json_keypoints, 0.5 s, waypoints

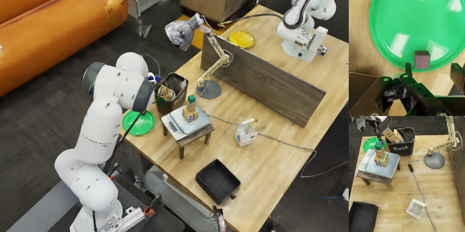R 511 263 85, -1 1 -100, -26 97 1, 55. Camera -133 -480 1295, 47 37 -80, 62 -78 0
{"arm": {"points": [511.9, 261.3, 205.1, 520.8, 226.4, 84.7, 501.2, 298.9, 85.6]}}

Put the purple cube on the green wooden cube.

{"arm": {"points": [519.8, 260.2, 150.1, 529.0, 224.0, 30.0, 509.2, 296.8, 30.2]}}
